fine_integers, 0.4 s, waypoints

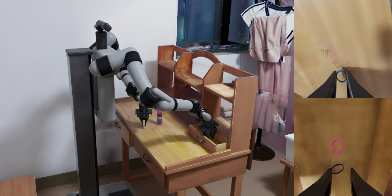R 495 -338 24, 25 0 -97, 97 -1 25, 24. L 219 -29 28, 0 -1 -100, -93 36 -1, 12. Camera -432 -1626 831, 36 87 -34, 92 -39 0
49471,-33756,2362,20996,20724,2648,2357,21915,-2864,2814,17714,-25906,179,1233

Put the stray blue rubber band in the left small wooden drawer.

49463,-33749,2358,21001,20727,2647,2361,27483,10136,6461,19325,-25298,880,0
